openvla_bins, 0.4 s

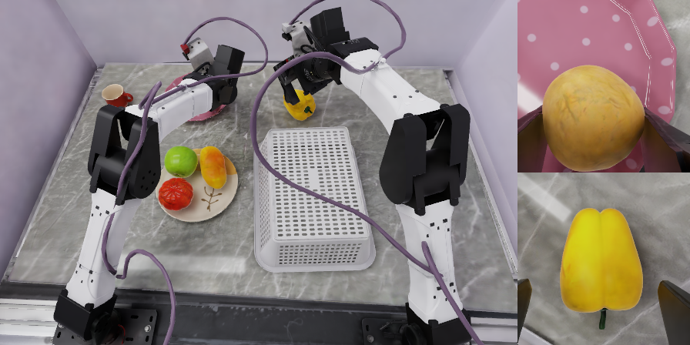R 109 -220 786, -35 -14 93, 80 -55 22, 86. L -139 -234 861, -41 -39 82, 80 -59 12, 58. Camera 680, -3 -49 -87

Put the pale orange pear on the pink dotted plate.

128 128 128 128 128 128 255 128 128 129 128 128 128 88
